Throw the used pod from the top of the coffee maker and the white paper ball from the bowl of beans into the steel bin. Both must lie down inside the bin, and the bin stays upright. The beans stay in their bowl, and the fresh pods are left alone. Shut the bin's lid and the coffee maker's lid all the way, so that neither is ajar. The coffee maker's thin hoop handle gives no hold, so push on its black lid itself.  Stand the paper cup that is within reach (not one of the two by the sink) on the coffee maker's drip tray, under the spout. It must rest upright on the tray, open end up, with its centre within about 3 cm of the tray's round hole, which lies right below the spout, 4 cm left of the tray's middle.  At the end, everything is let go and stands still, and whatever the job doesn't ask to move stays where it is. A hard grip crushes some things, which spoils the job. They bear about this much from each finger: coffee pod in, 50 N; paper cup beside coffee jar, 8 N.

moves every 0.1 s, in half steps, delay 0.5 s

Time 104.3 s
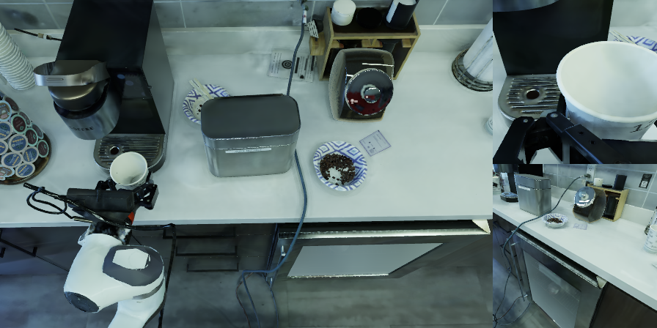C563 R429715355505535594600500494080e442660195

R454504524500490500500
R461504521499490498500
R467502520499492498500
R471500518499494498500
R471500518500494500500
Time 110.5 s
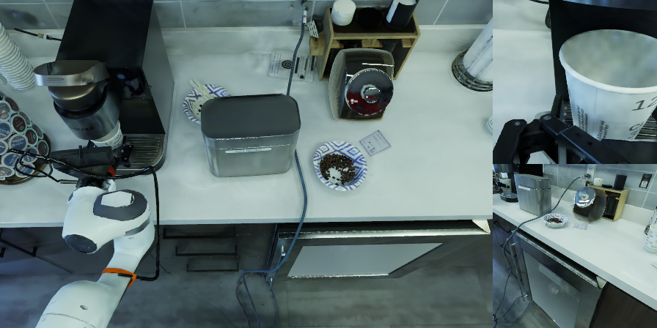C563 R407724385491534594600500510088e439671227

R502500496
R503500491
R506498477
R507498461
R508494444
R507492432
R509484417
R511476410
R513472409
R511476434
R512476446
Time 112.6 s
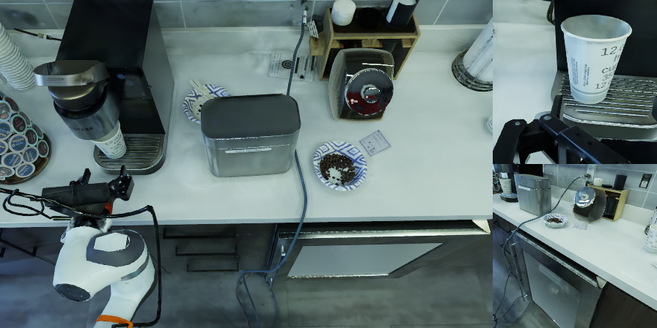C563 R410720360492534594600498509088e440666202

R497484488
R497486495
R496486498
R497486499
R494486499
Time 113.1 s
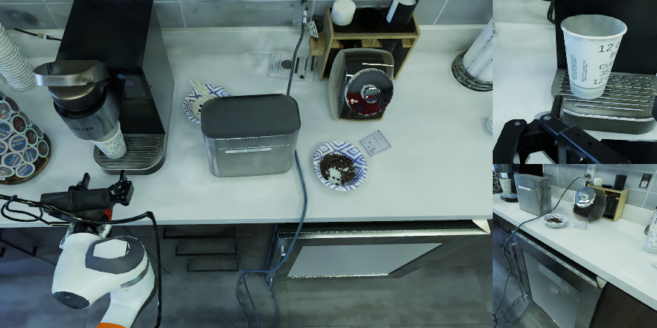C563 R411718356492534594600499509088e440665199

R494488499
R496492498
R496498498
hold
hold
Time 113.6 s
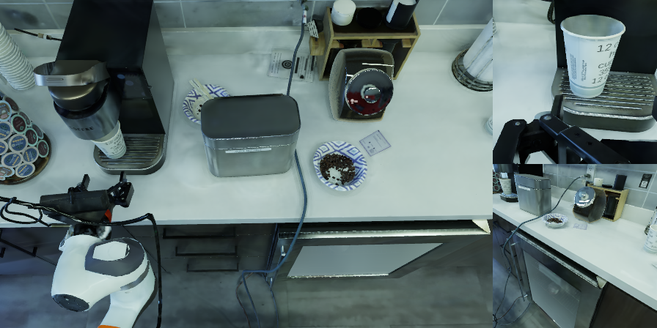C563 R411718355492534594600499509088e441664198

hold
hold
hold
hold
hold
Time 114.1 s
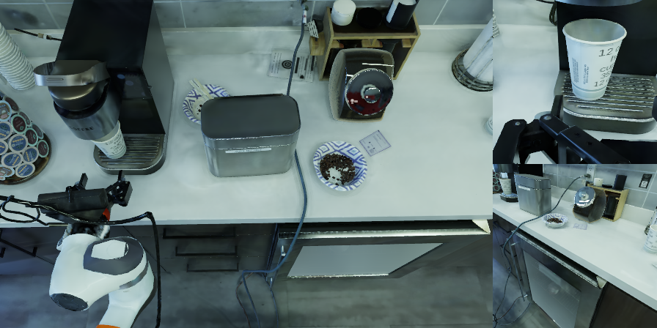C563 R410716355491534593599500510088e441662198

hold
hold
hold
hold
hold
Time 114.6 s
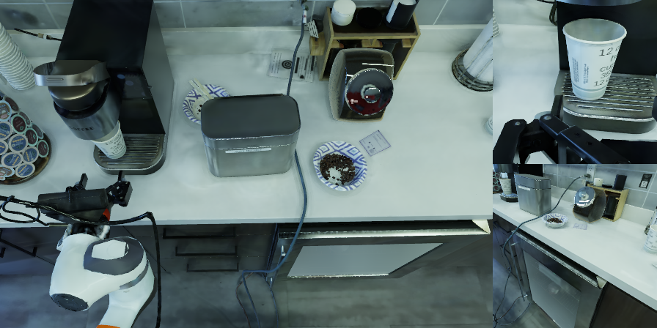C563 R410716355491535593599500510088e441662198

hold
hold
hold
hold
hold
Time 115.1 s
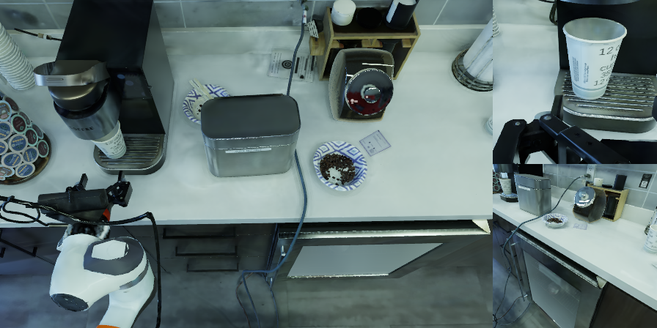C563 R410717355491535593599500510088e441662198

done
